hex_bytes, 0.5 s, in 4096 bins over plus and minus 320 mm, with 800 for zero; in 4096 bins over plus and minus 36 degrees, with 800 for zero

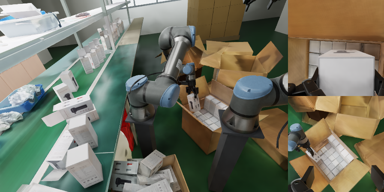R 555 138 825, 13 86 49, 96 1 -27, 88. L 353 849 1060, 0 90 -43, -45 39 80, 75. Camera 1314, -8 59 81, 99 13 0

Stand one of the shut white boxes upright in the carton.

8008008008008008000007CB8068B67CD7FE80F243
